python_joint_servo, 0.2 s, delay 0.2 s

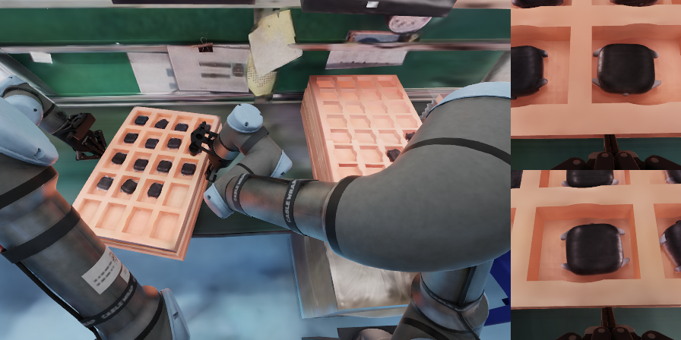R joints -45 -119 -106 -24 104 -30, 524 126 72, 8 42 -90, 98 -21 -1, 0. L joints -54 -125 -84 -80 73 140, 605 479 60, -9 -42 -90, -98 21 1, 0. Camera 82 -2 768, 54 -3 -84, -4 -100 2
right.servo_j([-0.781, -2.076, -1.845, -0.413, 1.812, -0.527])
right.gripper.move(0.000)
left.servo_j([-0.947, -2.183, -1.474, -1.395, 1.279, 2.444])
left.gripper.move(0.000)

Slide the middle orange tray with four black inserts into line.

right.servo_j([-0.781, -2.077, -1.847, -0.407, 1.812, -0.527])
left.servo_j([-0.948, -2.192, -1.477, -1.389, 1.276, 2.446])
